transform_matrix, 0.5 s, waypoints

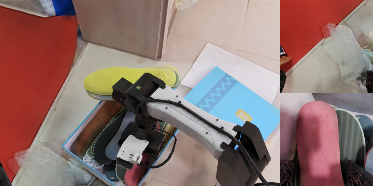R 208 -63 154, -35 32 -88, 76 65 -7, 64. L 280 282 300, 47 2 -88, 4 -100 0, 94. Camera 29 26 918, 42 -21 -88, -44 -90 1
right matrix: -0.550 0.760 -0.346 0.208 0.694 0.647 0.316 -0.063 0.464 -0.066 -0.883 0.154; gripper: 0.064
left matrix: 0.882 0.036 0.471 0.280 0.033 -0.999 0.015 0.282 0.471 0.002 -0.882 0.300; gripper: 0.094

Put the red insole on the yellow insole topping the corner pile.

right matrix: -0.548 0.760 -0.350 0.208 0.706 0.645 0.293 -0.068 0.448 -0.086 -0.890 0.147; gripper: 0.059
